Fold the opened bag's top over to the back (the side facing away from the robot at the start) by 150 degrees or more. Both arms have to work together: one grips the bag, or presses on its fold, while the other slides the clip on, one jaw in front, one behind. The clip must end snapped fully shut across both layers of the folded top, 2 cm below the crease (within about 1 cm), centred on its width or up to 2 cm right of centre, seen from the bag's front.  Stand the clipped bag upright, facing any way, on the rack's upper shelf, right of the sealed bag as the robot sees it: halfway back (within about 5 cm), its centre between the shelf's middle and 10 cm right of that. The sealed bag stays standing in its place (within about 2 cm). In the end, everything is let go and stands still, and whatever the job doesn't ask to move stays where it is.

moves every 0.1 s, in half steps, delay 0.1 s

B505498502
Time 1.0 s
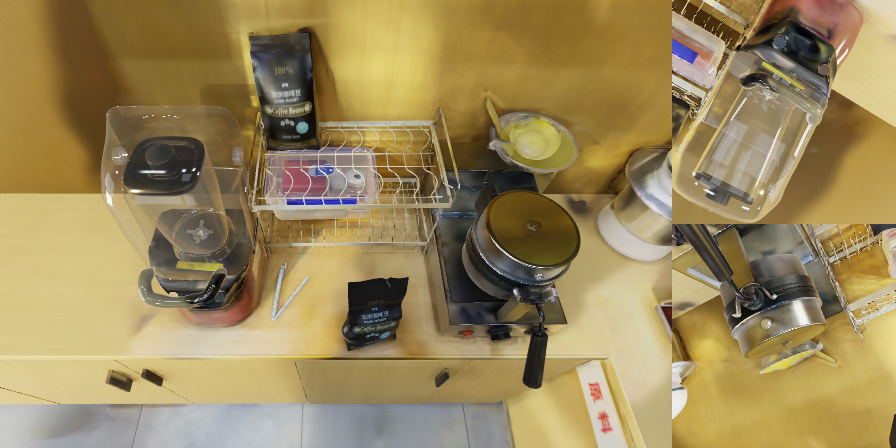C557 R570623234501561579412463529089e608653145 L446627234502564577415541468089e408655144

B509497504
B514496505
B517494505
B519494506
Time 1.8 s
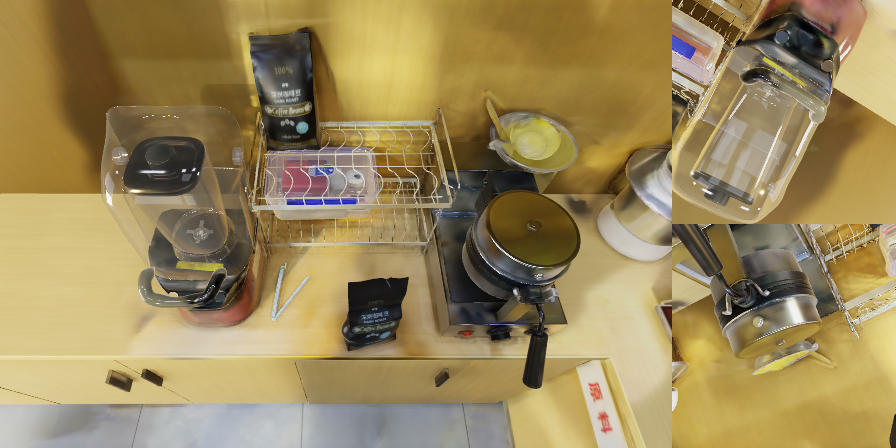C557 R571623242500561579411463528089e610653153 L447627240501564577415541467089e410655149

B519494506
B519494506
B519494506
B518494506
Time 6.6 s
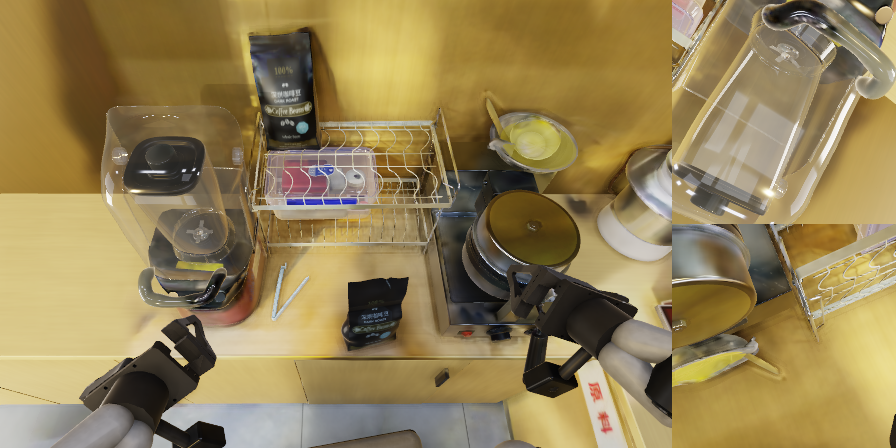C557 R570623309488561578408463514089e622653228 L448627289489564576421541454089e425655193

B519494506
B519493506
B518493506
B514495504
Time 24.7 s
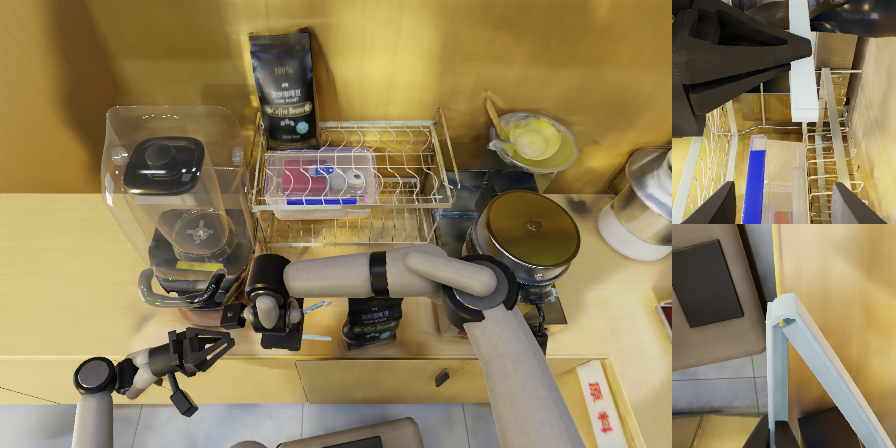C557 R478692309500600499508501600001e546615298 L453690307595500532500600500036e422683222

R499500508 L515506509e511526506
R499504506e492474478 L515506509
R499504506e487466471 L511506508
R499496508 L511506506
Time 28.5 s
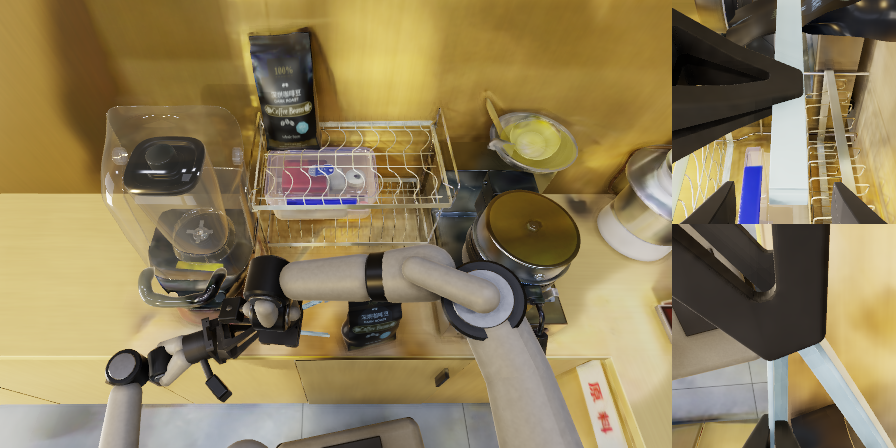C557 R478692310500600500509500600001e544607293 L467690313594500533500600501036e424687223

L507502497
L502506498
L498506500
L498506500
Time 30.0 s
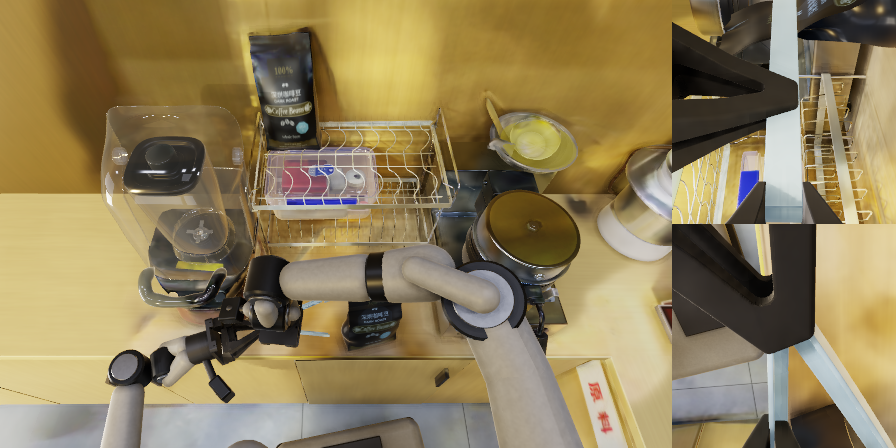C557 R478692310500600500509500600006e544607293 L467691313594501533499600500013e424687223

L500500500500500500489
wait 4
R500502500500500500540
R500502500500500500540
R500502500500500500540
R500502500500500500530
R500502500500500500517
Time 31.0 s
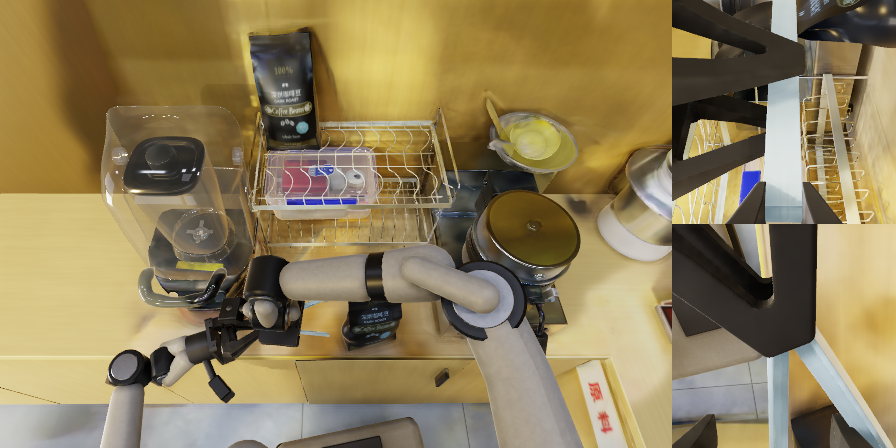C557 R478692310500600500509500600052e544607293 L467690313594500534499600501013e424686223

R500500500500500500508
L501504496
L501504496
hold
Re503510507 Le500502498
R500462502
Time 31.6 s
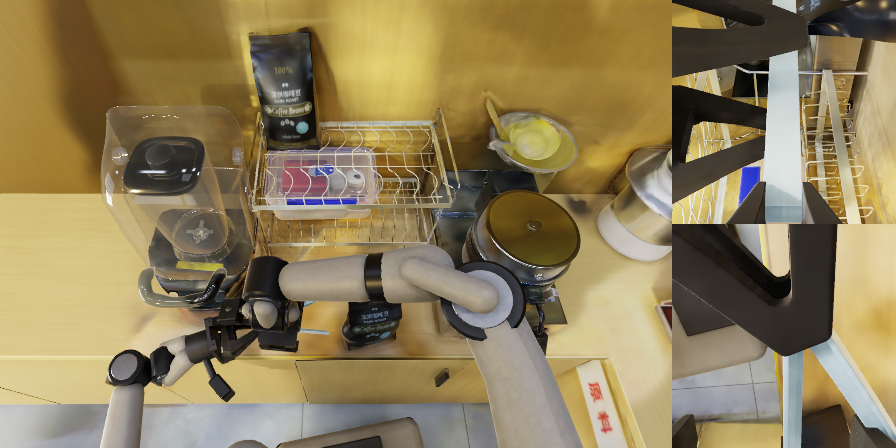C557 R478692310500600500508500600058e544606292 L467690313594501534499600500013e423686223

R500426502
R511404506501498504500
R526408501499496506500
R554442504496494509500e581466483
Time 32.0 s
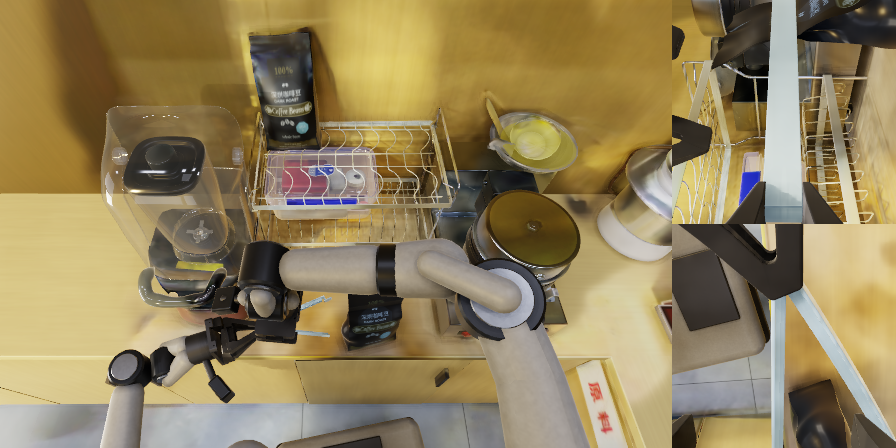C557 R481675310497600499506501600059e553602291 L467690313594500533499600501013e424686223

R568464507495492515500e599472480
R566480506497494514500
R564490508497494514500
R566498504495490517500
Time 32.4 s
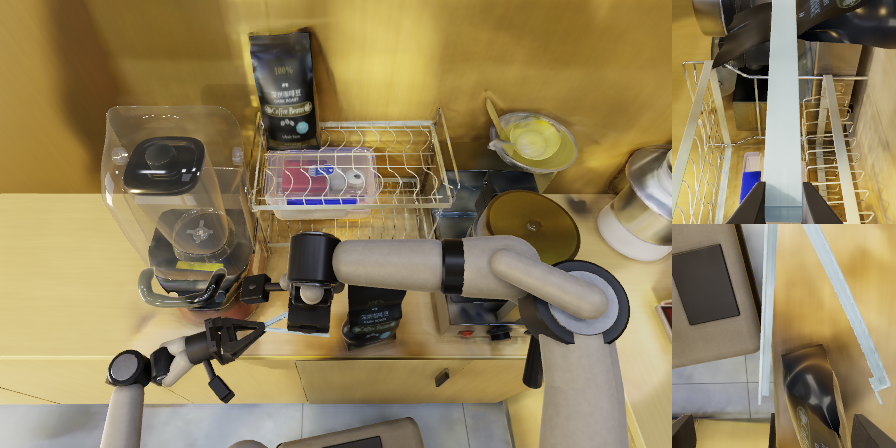C557 R492671312489599498501502600059e568599288 L467690313594500533500600501013e424686223

R561500501493492517500e589500470
R566498508493496517500e587498459
R570500505495492515500
R565500502495492513500
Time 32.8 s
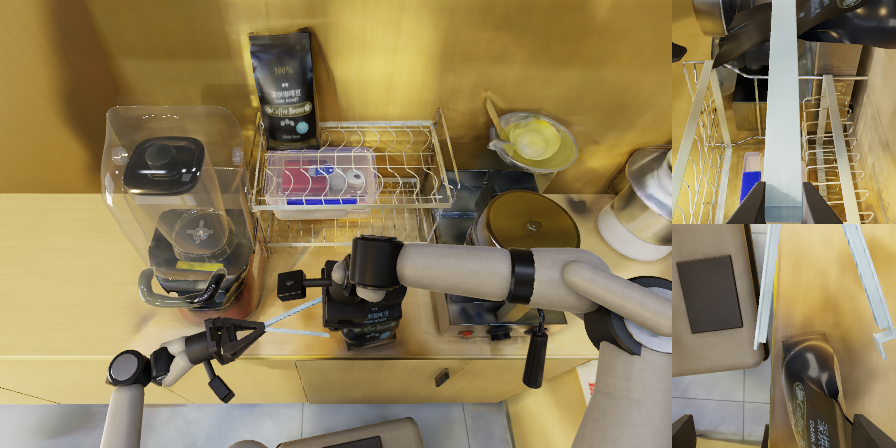C557 R506670313476597493492505600059e587600281 L467690313594500533500600501013e424686223

R568504505493494513500
R565504500493492515500
R565504502493494513500
R541504500497498507500
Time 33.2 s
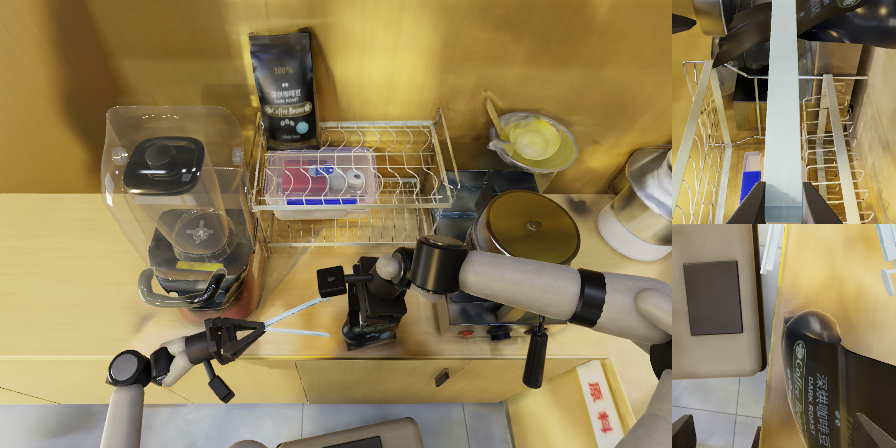C557 R517671314468594489487507599059e599601272 L467690313594500533500600501013e424686223

R529504497497498507500
R525504495497494507500
R535506498495496507500
R527506497495498505500
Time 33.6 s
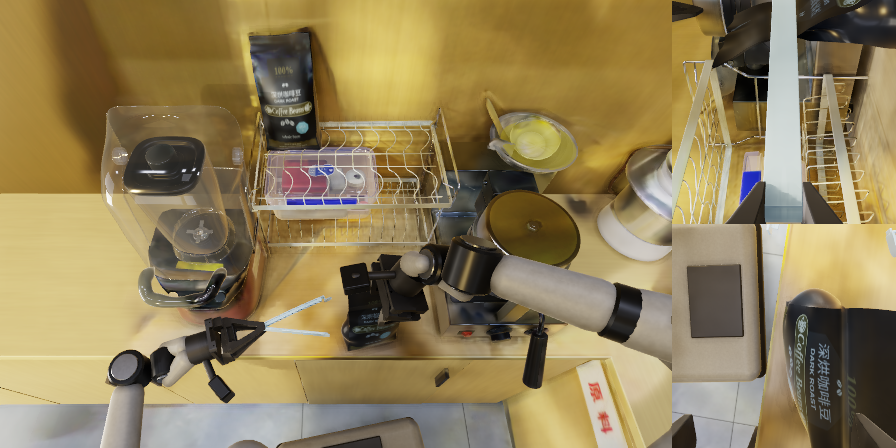C557 R523670315464592488484507598059e604603267 L467690313594500533500600501013e424686223

R520506493495498505500
R516506493497496504500
R515504495497496504500
R515504495
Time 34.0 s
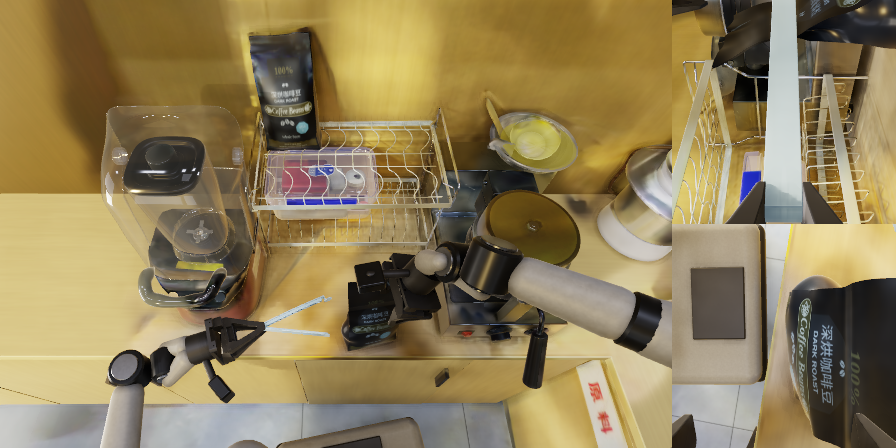C557 R526670315462591486482507598059e607604264 L467690313594500533500600501013e424686223

R515506495495498503500
R511506494
R507506495
R503504496
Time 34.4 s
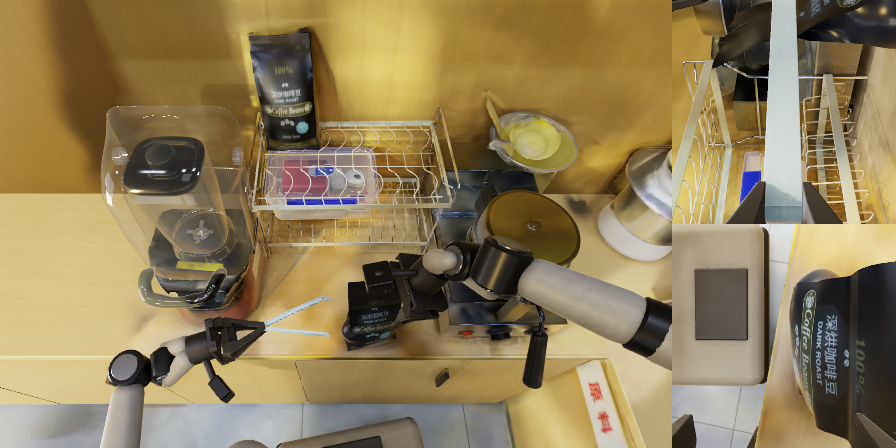C557 R527670315461591485482508598059e608604262 L467690313594500533500600501013e424686223

R501504494
R501504494
R501504496
R499504496
R498504498
R498504498
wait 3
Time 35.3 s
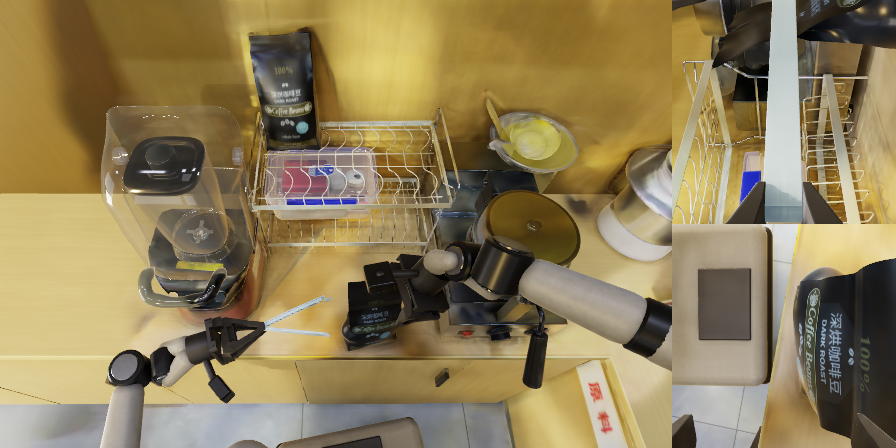C557 R528671314461591484481509598059e608605263 L467690313594500533500600501013e424686223

hold
R502520513
R503540525502498502500
R500548541
R496540552
R491540547
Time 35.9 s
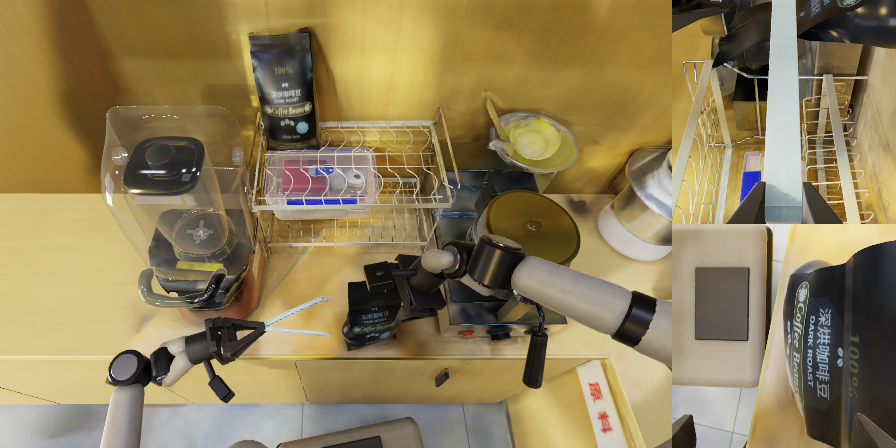C557 R528680321460590482480510597059e607608268 L467690313594500533500600501013e424686223

R491546539
R494548523
R497544514
R499540506
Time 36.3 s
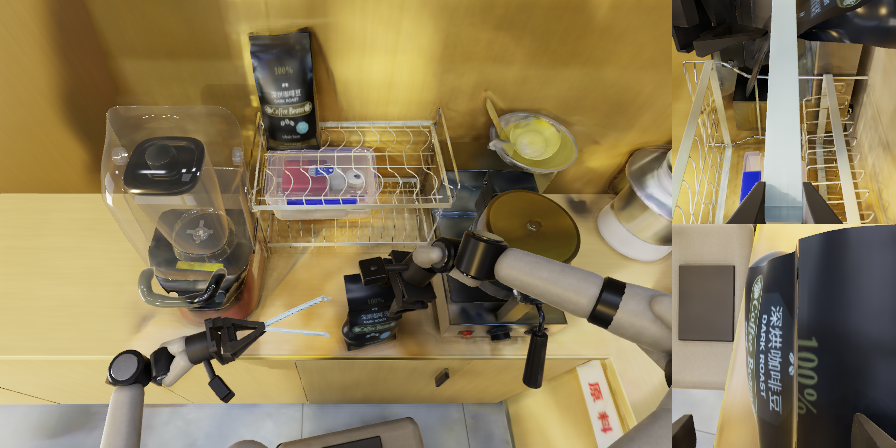C557 R527687324460590483479509597059e606610274 L467690313594500533500600501013e424686223

R500524508
R500518508
R502518509
R503522505
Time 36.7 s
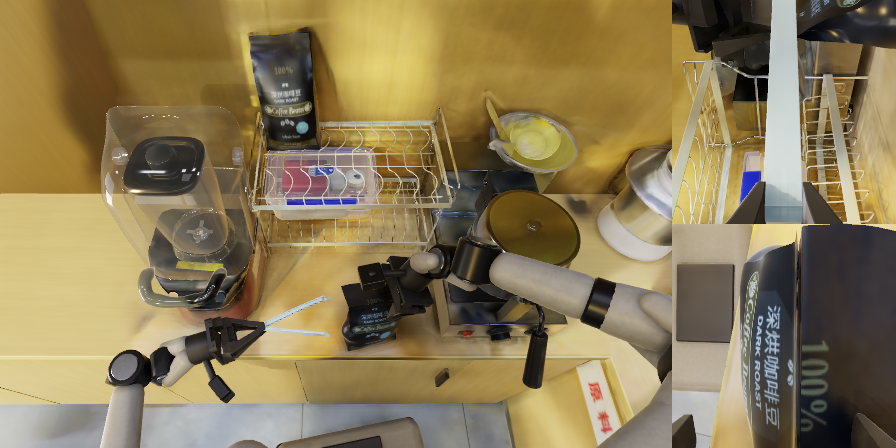C557 R526691324460590483479509597059e606612275 L467690313594500533500600501013e424686223

R503520505
R501516506
R499516504
R499518504
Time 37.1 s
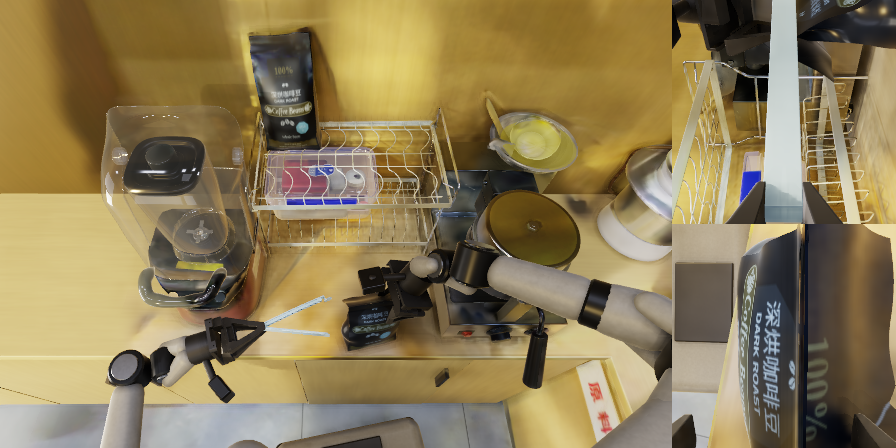C557 R527695323460590483480510597059e606613276 L467690313594500533500600501013e424686223

R501512504
R501506506
R500502508
R500502508
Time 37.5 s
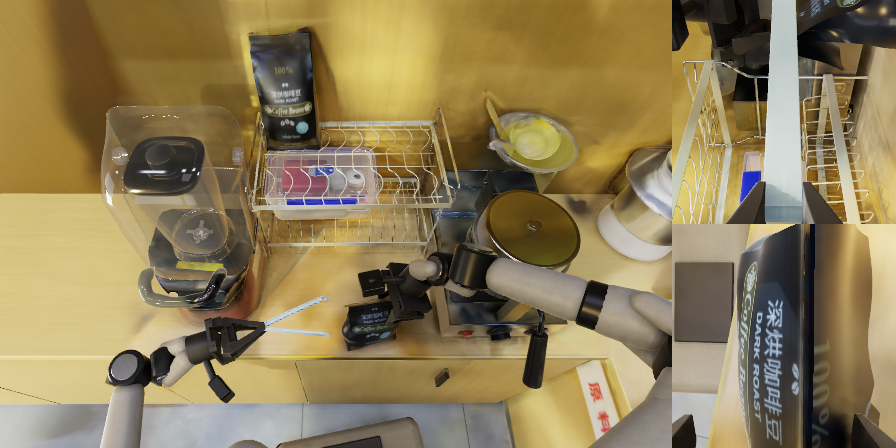C557 R527695323460590483479510597059e606614276 L467690313594500533500600501013e424686223

R501502506
R500502508
R501502506
R499502504
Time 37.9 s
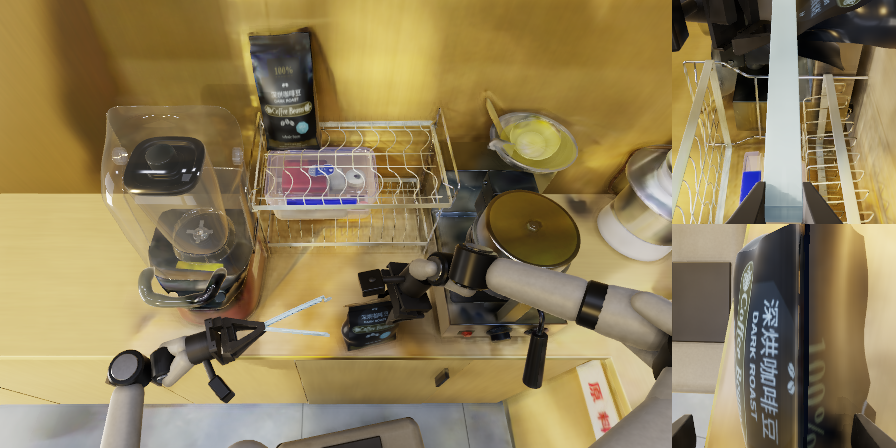C557 R527696323460590483480509598059e606614276 L467690313594500533500600501013e424686223

hold
hold
hold
hold
R499502506500500500460
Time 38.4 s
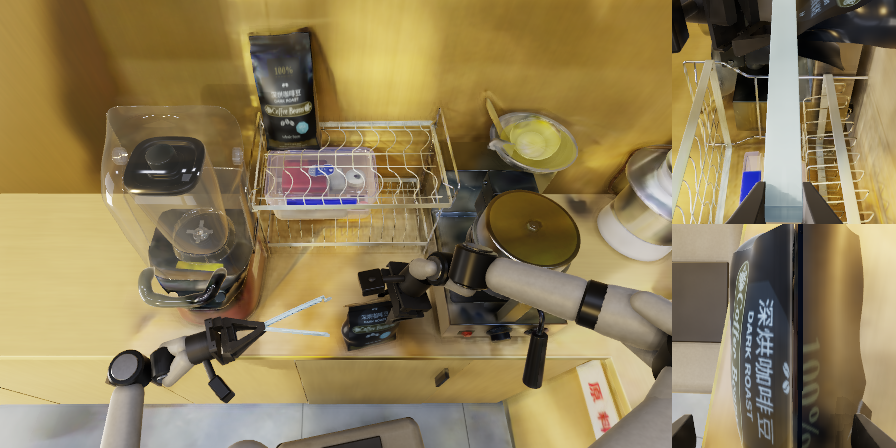C557 R527696324460590484480509598053e606614277 L467690313594500533500600501013e424686223

R498502512500500500460
R498500512500500500460
R497500506498500500475
R498498502500500500492
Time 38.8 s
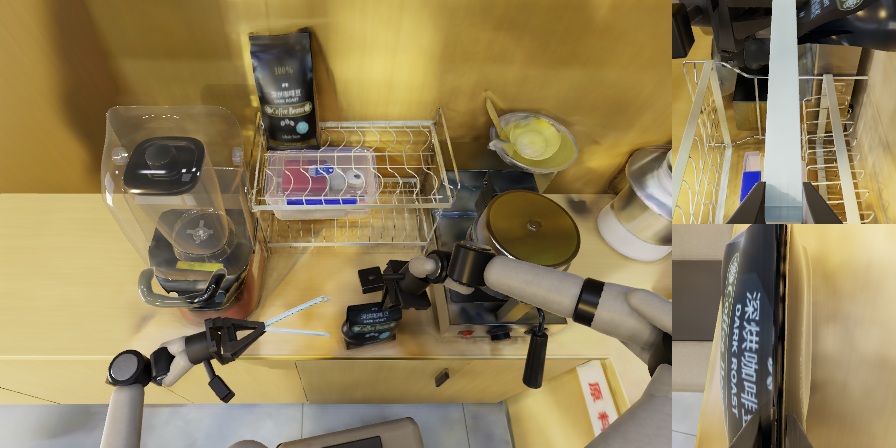C557 R527696326460590484481509598005e605614277 L467690313594500533500600501013e423686223

hold
R498496498
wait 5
L521504508493500503490
L544508516487502506490
L558512515484504507490
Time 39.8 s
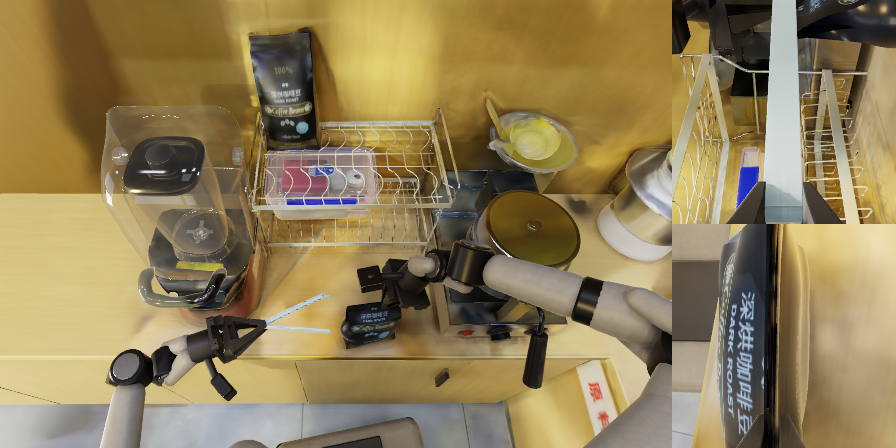C557 R527696326460590484481508598004e605614278 L473692315594503533498600494013e422684224

L553508520486504510490
L560506517493502507490
L568502515
L567502511
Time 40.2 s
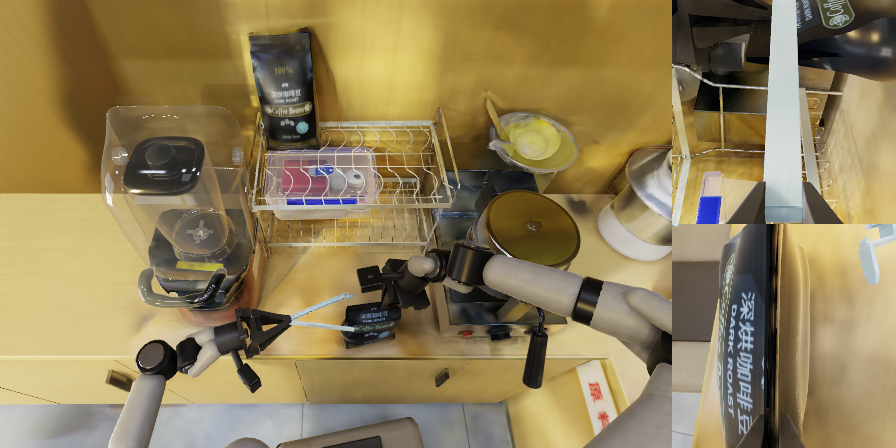C557 R527696326460590484481508598004e605614278 L483693318594508533495599489013e421682226

L559504509
L547502511
L527500507
L523500506
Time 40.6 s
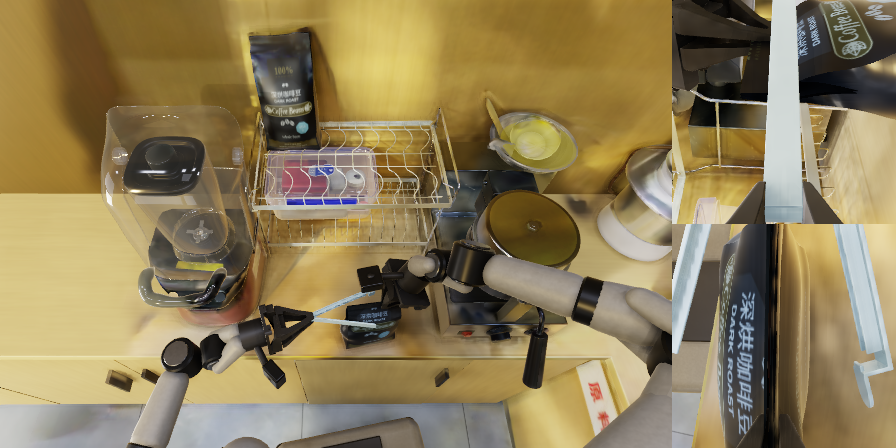C557 R527696326460590484481508598004e605614278 L492693319594507532496599489013e423686228

L524504504
L528502503
L522502504
L520500504
